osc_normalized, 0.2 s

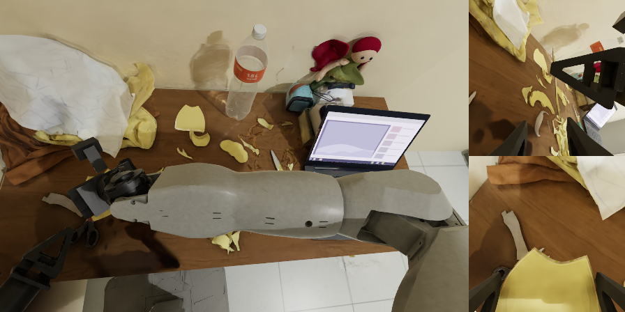R 428 70 147, 33 53 -78, 56 -77 -29, 83. L 329 133 144, 83 -52 -18, -14 -52 84, 35. Camera 274 -135 693, 33 -19 -92, -13 -98 15

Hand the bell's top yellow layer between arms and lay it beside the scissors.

[-0.021, 0.031, 0.011, 0.007, -0.009, 0.010, -0.73, -0.022, -0.017, -0.002, -0.049, 0.008, -0.008, 0.23]
